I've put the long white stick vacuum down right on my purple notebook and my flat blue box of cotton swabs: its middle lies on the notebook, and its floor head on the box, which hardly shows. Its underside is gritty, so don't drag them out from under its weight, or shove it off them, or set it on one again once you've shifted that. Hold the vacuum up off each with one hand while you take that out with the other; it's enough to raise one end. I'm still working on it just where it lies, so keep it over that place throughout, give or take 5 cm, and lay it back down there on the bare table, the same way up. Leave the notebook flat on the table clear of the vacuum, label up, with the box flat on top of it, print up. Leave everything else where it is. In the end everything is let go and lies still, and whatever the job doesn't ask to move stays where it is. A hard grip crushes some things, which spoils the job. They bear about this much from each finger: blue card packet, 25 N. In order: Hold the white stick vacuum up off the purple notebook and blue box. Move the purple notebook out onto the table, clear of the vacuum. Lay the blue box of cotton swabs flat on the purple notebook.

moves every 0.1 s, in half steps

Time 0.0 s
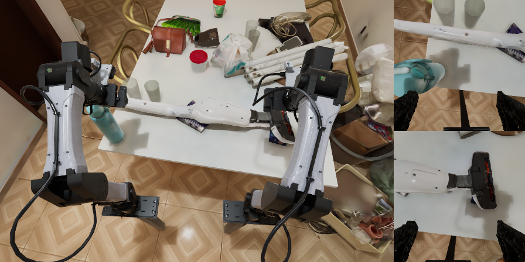C560 R572635351502587549600500496094 L435639356503589545600499494094

R481524499504490501500 L521504513500516500500
R461546499509482504500 L543510526501532498500
R447560498515474506500 L560514536502546497500
R435548507525468506500 L573514543504554495500
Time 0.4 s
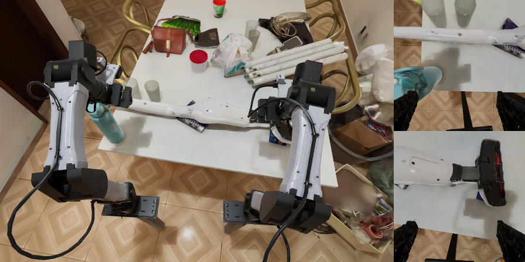C560 R568646348497589546600503501094 L439641359508590543598499483094

R431540516532464506500 L577514544506556495500
R430538521532464506500 L577514544508558493500
R431540524532464506500 L577516544509560491500
R431538524534464508500 L575520543509560491500
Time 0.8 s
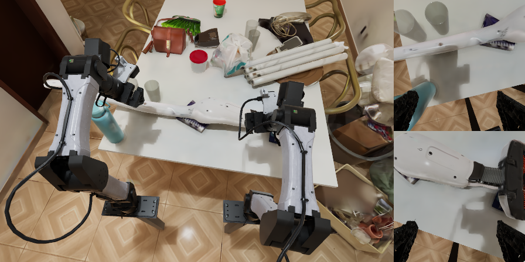C560 R558658347487585552599505516094 L449645365520590539591498458094

R432538522534464508500 L577526541509562491500
R430536521534462508500 L578530539509562491500
R429534522536462509500 L577536537507562490500
R427536521535462510500 L577538537507562490500
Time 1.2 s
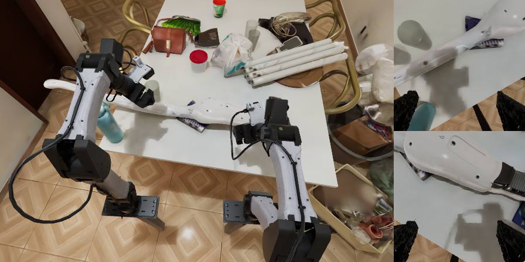C560 R549670347476580556595507532094 L458652371531589533576497435094

R427536521535462510500 L577540534507562490500
R427532521535462510500 L575540533507562490500
R426532523536462509500 L576538531507562490500
R426530520537462510500 L575534533508562489500
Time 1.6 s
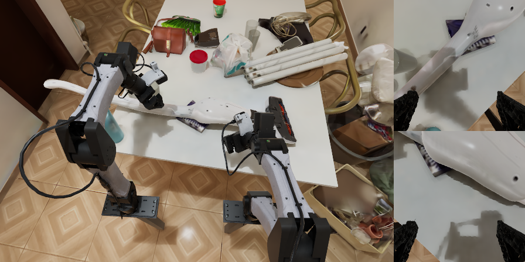C560 R540682346464574556588507547094 L467661376540589522555495417094

R426528520536462512500 L577528534509562487500
R426528520536464512500 L577520537511562485500
R425530522536464512500 L577520534509562487500
R426530520535464513500 L573522529508560486500
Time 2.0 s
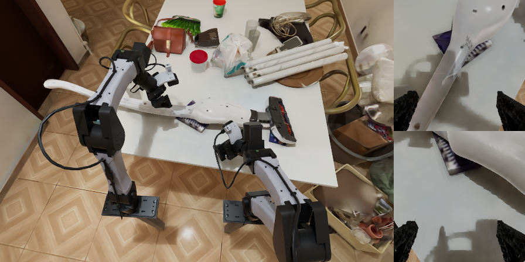C560 R530694346453569555579506560094 L476668383546588513530498405094

R443508523532472511500 L556514511504546488500
R461480526530480510500 L552512503501542488500
R474462526527486507500 L550510499498540489500
R480466517520488507500 L552510501497540488500
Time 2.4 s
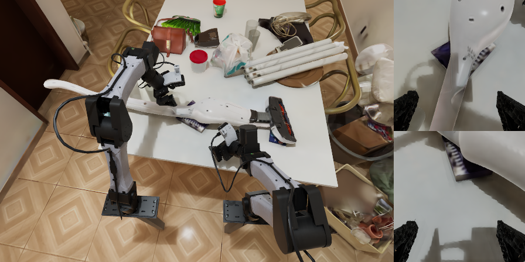C560 R527696348448563558575502566094 L482672388549587508512502401094

R482478507514490505500 L540510490493532490500
R485482504511490505500 L535510483490528490500
R486484502509492504500 L530504482491524491500
R487488501506492505500 L533502485491522491500
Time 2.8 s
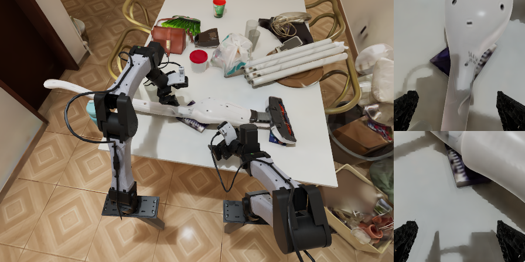C560 R525694349445560559574501567094 L485675390550586503500503400094

R491494499503496502500 L533504482489522492500
R494496498 L530506482489520492500
L529506481489520492500
L528506478487518491500
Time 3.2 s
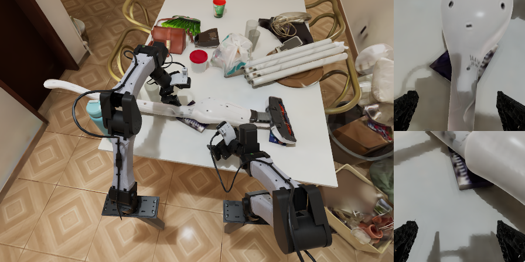C560 R524693349444559559573501569094 L488677392550587499493503400094

L525502479487516491500
L522498477487512491500
L519496474487510491500
L517494473487508491500
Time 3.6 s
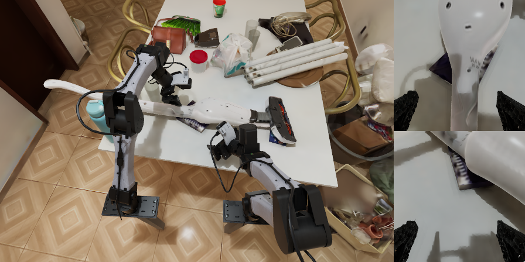C560 R524693349444558559573501569094 L489678392550586497489503401094

L516494475489506492500
L518496476489506492500
L514496478489504495500
L509498484491502496500
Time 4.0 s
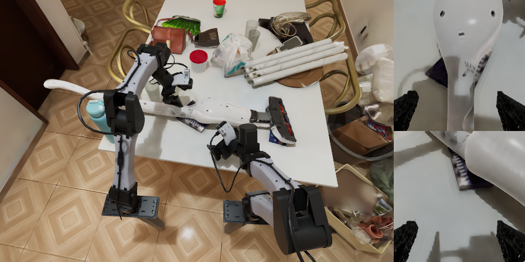C560 R524693349444558559572500569094 L490677390553585493487500401094

L504500491494502498500
L499500494
hold
hold
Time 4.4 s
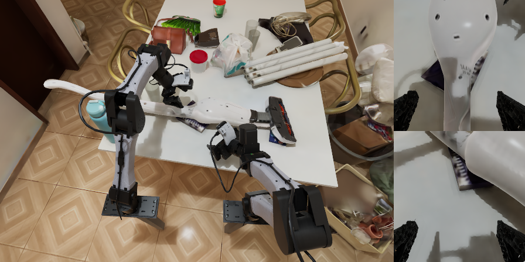C560 R524693349444558559572500569094 L491677389553584491486498401094

hold
hold
L506530502
L513558499
L514560501
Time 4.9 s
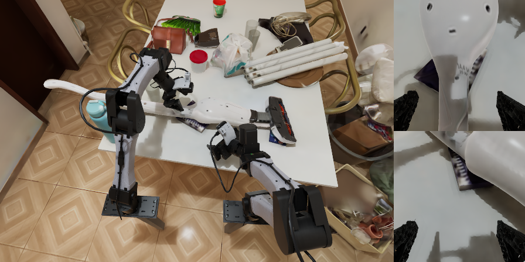C560 R524693349444558559572500569094 L491683387552584487486493401094

L521560505508498499500
L523550517514496498500
L518542516512496497500
L519526521515496496500
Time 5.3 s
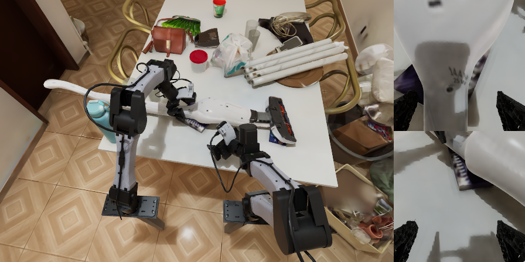C560 R524693349444558559573500569094 L494694385552584485484492402094

L518520523515494496500
L515524516511494498500
L513514512510494500500
L512510514508494499500
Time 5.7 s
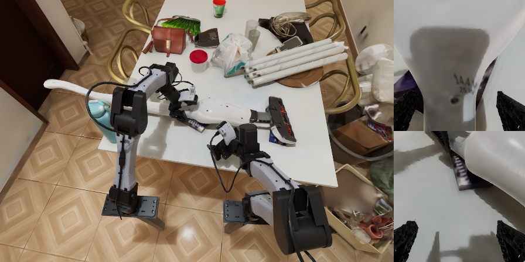C560 R524693349444558559573500569094 L495698386553584487484495401094

L509512511508494499500
L507514510507494500500
L507516508506494499500
L507514510507496500500
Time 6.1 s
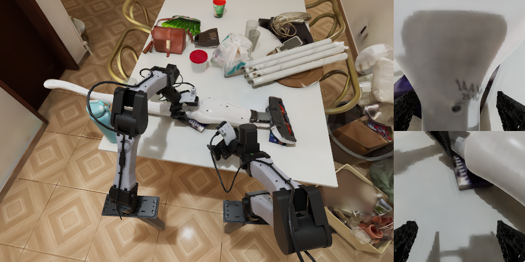C560 R524693349444558559573500569094 L496701386553584488484496401094

L507516508504496501500
L507514508504496501500
L505514506504496501500
L504514505
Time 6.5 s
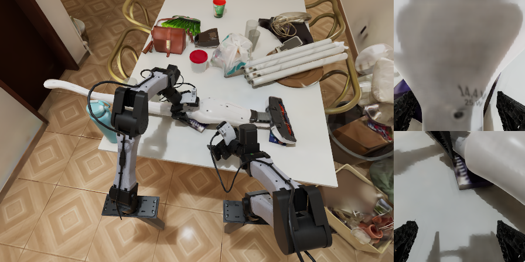C560 R524693349444559559573500569094 L497702387554584489484498401094

L502512504502494501500
L501508506502494501500
L501508506
L501504506
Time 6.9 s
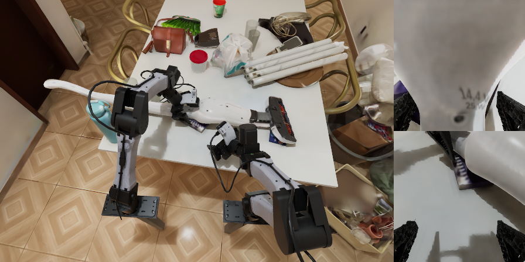C560 R524693349444559559573500569094 L497703387554584490485498401094

L499502504
hold
hold
hold
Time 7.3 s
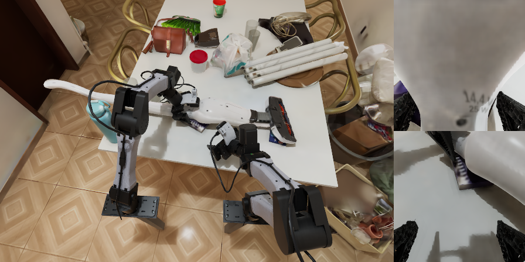C560 R524693349444559559573501569094 L498703387554584491487498401094

hold
L497498500502500501460
L497498500502500501460
L497500500502502501460
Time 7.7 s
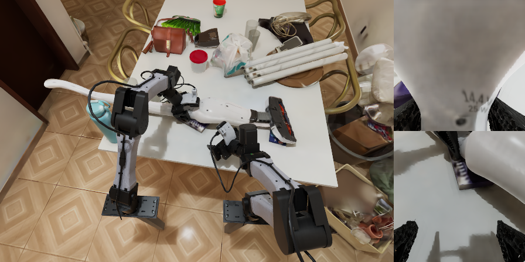C560 R524693349444559559573501569094 L498703387554584491487498401068

L498500499500500503460
L498500499500500503460
L498500499500500503460
L504486498499500494490
L510472497498500489490
L512454497497500483490
L518438496497500478490
L518408496499500477490
L518376496501502476490
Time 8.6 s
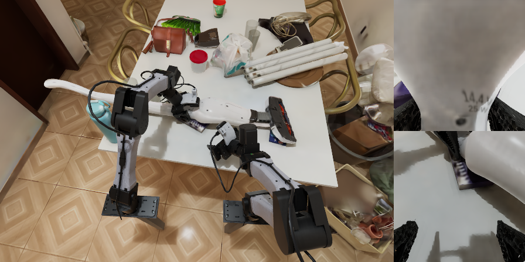C560 R524693349444559559573501569094 L497703387554584491487497401069

L521342495504502474490
L523344499507502473490
L528358503511504468490
L532334504516504462490
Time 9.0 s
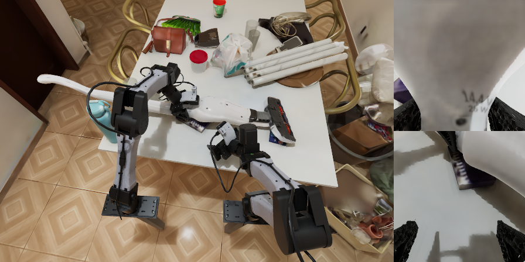C560 R524693349444559559573501569094 L496699386551585488488493401069

L534336505516504462490
L535340506517504460490
L537350507518504459490
L540354507519504457490
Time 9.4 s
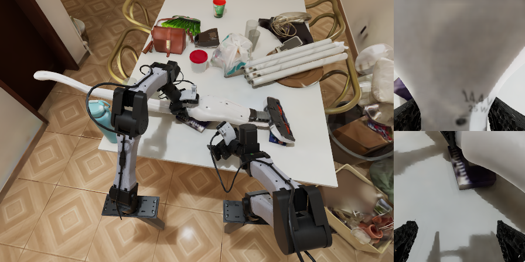C560 R524693349444559559573501569094 L495697386549586487488492401069

L540354507519504457490
L540354507519504457490
L540358507519504457490
L541364508519504457490
L547336507521504451490
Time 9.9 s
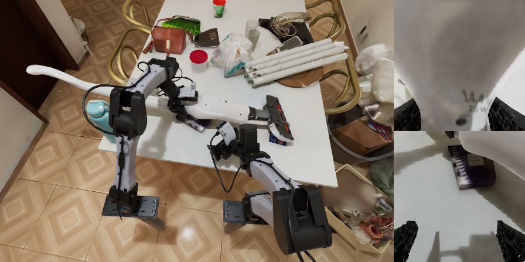C560 R524693349444559559573501569094 L493691387547588491489496401069

L552356503517506450490
L557348497513508448490
L560346489510508445490
L561342485507510443490
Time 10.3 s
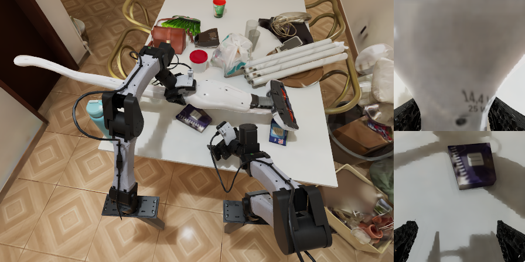C560 R524693349444559559573501569094 L493674389550586500489506401069

L560332482508510441490
L560360482504510444490
L563358482505510442490
L563396479497510446490
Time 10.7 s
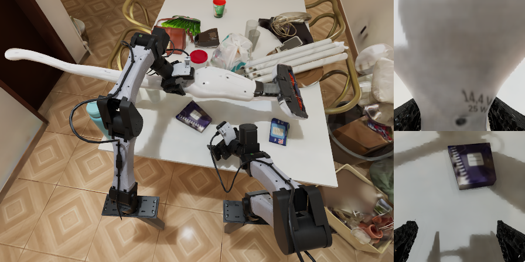C560 R524693349444559559573501569094 L493658390555583506489514402069

L560424482495510452490
L561452488493510452490
L559466494492510457490
L558466498495508456490
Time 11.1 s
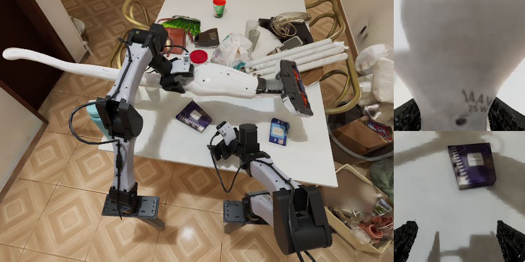C560 R524693349444559559573501569094 L493654388557582505489514402069

L559464501495508456490
L559464501496508458490
L556466501496508458490
L554466500496508458490
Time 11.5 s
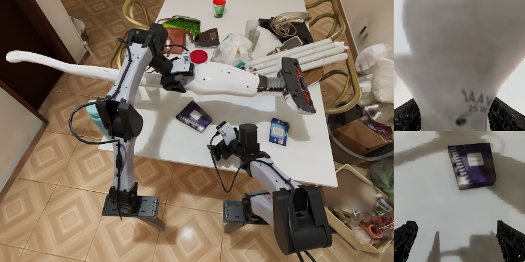C560 R524693349444559559573501569094 L495653388560580506490515402069

L550470499496508462490
L544474495495510466490
L536476492496510472490
L531478488493510475490
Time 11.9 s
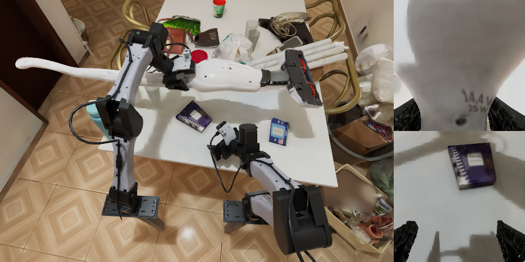C560 R524693349444559559573501569094 L497652390564577507491516402069

L529480487492510477490
L529480484492510477490
L529480484492510477490
L529480484492510477490
L529480484492510477490
L529480484492510477490
L529478481492510477490
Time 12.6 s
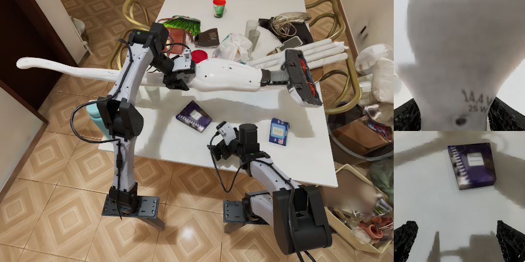C560 R524693349444559559573501569094 L497653390564577506491516402069

L527476480492510477490
L527474480495508476490
L500500500500500500490
hold
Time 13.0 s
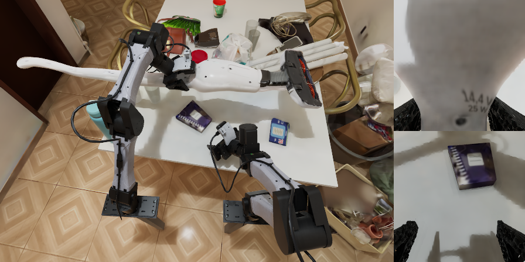C560 R524693349444559559573501569094 L497653390563577506490516402069

hold
L505496496
L512492494499502492490
L516488492497504488490
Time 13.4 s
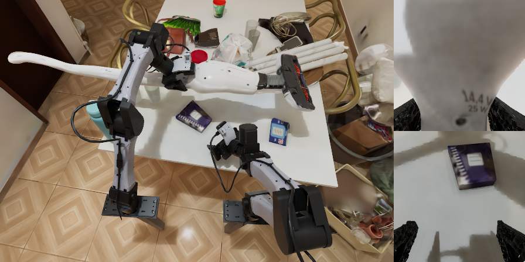C560 R524693349444559559573501569094 L495655391559580508491517402069

L517486490497504488490
L517486490497504488490
R499510529500496500500 L517486490497504488490
R499520556502492501500 L516486492497504488490
R496520584505488504500 L516486492497504488490
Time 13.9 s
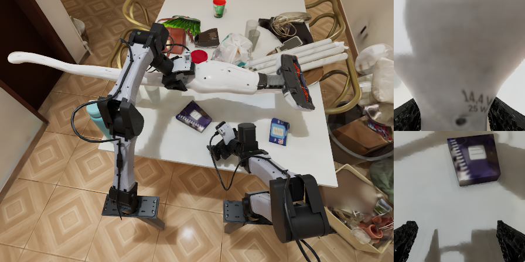C560 R524699350444563554572505569094 L495655391559580508491517402069

R495502598515486503500 L516486492497504488490
R492476586524486505500 L516486492497504488490
R486472577526486504500 L516486492498504486490
R487486562521488505500 L516486492497504488490
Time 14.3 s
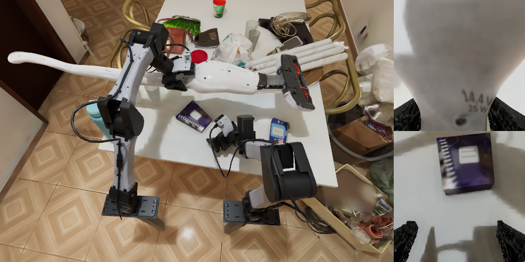C560 R523701360442562553569505572094 L495655391559580508491517402069

R489496556515488503500 L516486492497504488490
R491494546515490503500 L516486492498504486490
R489490542515492503500 L516488492497504488490
R490492535515494503500 L516488492495504486490
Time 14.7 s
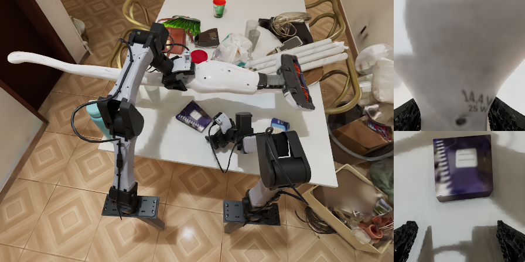C560 R522703365440561552568504573094 L495655391559580508491517402069

R488496533513496502500 L516488492495504486490
R488496531512496504500 L516488492497504488490
R488496533512496504500 L519488491497504488490
R484496533510496503500 L518488493497504488490
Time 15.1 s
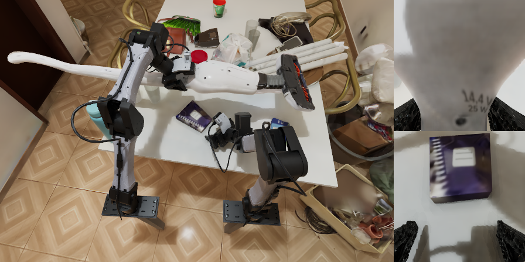C560 R522705366440560553568503574094 L495655391559580508491517402069

R486494529510496503500 L516488492497504488490
R487490525510496503500 L515488493497504488490
R493490522509498501500 L516488492497504488490
R493490522509498501500 L516488492497504488490
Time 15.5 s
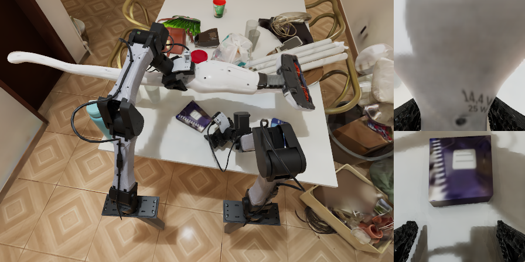C560 R521706367439559553567503574094 L495654391559580508491517402069

R493490520508498503500 L516490492495504486490
R493490520508498503500 L516490492495504486490
R494492515506498502500 L516490492495504486490
R496494509 L517490490495504486490
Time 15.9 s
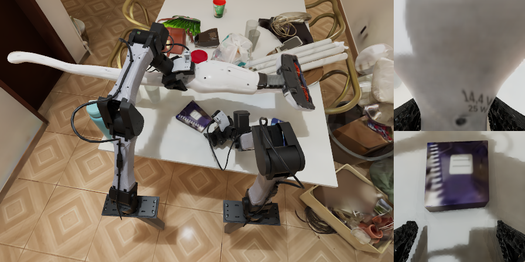C560 R521705370439558554567501574094 L495654391559580508491517402069

R498496503 L519488491495504486490
L517490490495504486490
L516488492497504488490
L516488492497504488490
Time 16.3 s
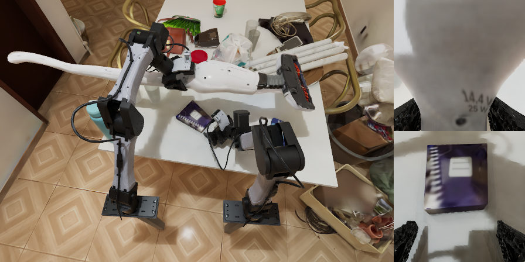C560 R520704370439557555567500575094 L495654391559580508491517402069

L517488490497504488490
L517488490495504486490
L516488492495504486490
R494502505 L516488492497504488490
R487506511 L517488490497504488490
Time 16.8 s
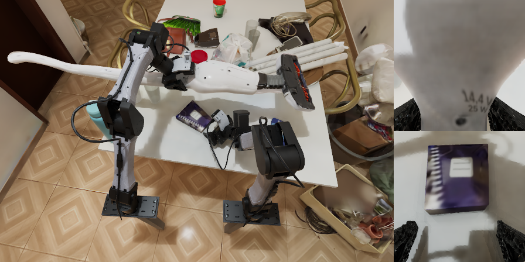C560 R520705370438557554566501575094 L495655391559580508491517402069

R482506514 L517488490497504488490
R480506517 L516488492498504486490
R483504520 L516488492498504486490
R485506524501506498500 L516488492498506486490
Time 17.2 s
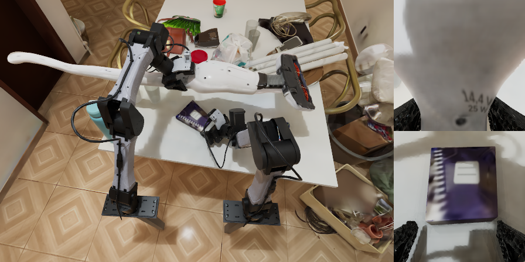C560 R516706372436557552564502577094 L495655391559580508491516402069

R494504518501508498500 L517488490498506486490
R497504518500508497500 L518486493498506486490
R495504516500506497500 L518486493498506486490
R493506517500506497500 L518484493498506486490
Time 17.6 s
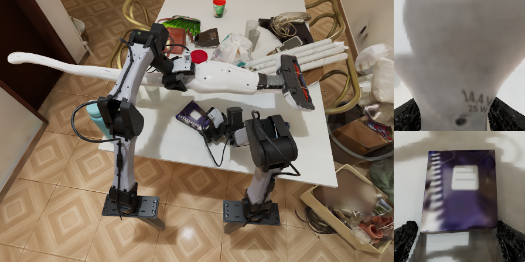C560 R514706374436556553564501577094 L495655391559580508491516402069

R494508515500506497500 L518484493498506486490
R494508515500506497500 L518484493498506486490
R494508515500506497500 L518484493498506486490
R496506512500506497500 L519484491498506486490
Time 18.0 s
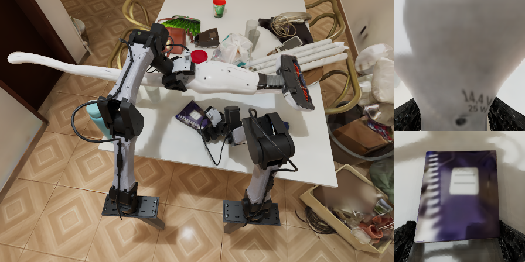C560 R512707376437557552564501577094 L495655391559580508491516402069

R500504507500506497500 L519484491498506486490
R504502505500506497500 L519484491498506486490
R504502505 L519486491498506486490
R504502505 L517486490498504486490
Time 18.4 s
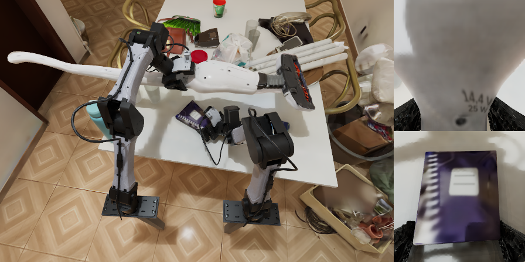C560 R512707376437557553565501576094 L495654391559580508491517402069

R504502505 L517488490495504486490
R504502505 L517490490495504486490
R505502504 L517488490495504486490
R503502502 L517490490495504486490
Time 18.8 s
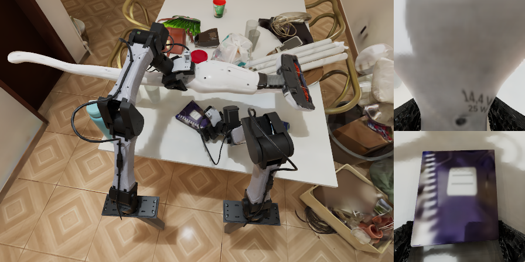C560 R512707377438558554566501575094 L495654391559580508491517402069

L517488490495504486490
L517488490495504486490
L517488490495504486490
L517488490495504486490
R500500500502500501491 L517488490495504486490
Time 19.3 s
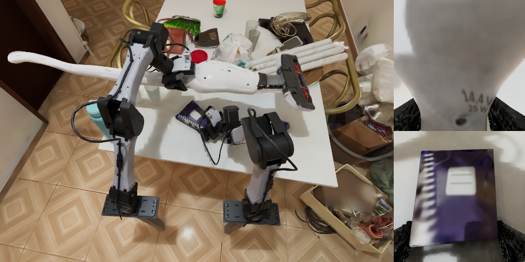C560 R512707377439558554566501575093 L495654391559580508491517402069

R500500500502500501491 L517488490495504486490
R500500500500500500485 L517488490495504486490
R500500500500500500491 L517488490495504486490
R500500500500500500491 L517488490495504486490
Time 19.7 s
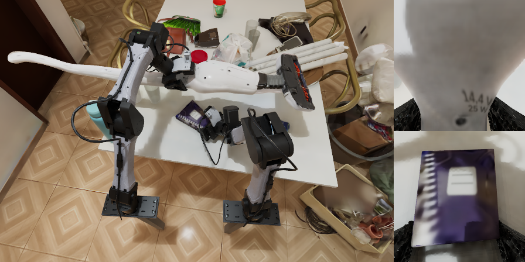C560 R512707377439558554566501575091 L495654391559580508491517402069

R499480487500500500491 L517488490495504486490
R498460476 L517488490495504486490
R496452455500494500490 L517488490495504486490
R493446438502486501490 L517488490495504486490
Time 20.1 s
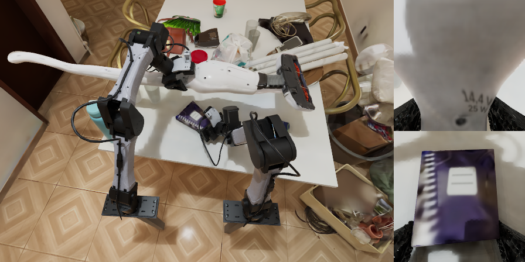C560 R513705374440559553567501574091 L495654391559580508491517402069

R488454422503476502490 L517488490495504486490
R483466411504466505490 L517488490495504486490
R477478399504458505490 L517488490495504486490
R474480394504452505490 L517488490495504486490
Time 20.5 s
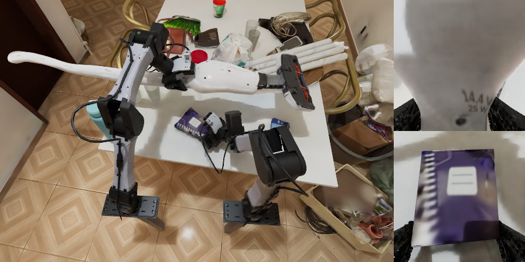C560 R512704363436561546560502580091 L495655391559580508491517402069

R473478398505450506490 L517488490495504486490
R473476408507452508490 L517488490495504486490
R475478422507458508490 L517488490497504488490
R477490433506468509490 L517488490498504486490
